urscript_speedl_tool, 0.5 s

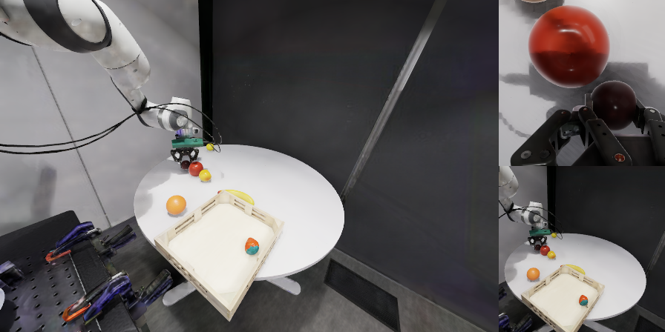R -299 448 771, -1 100 0, -91 -1 -42, 41. Camera 476, 5 47 88, 99 -11 0

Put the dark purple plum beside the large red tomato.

speedl(in_tool([0.000, -0.001, 0.001, 0.00, 0.00, 0.00]), a=5)
rq_move(250)
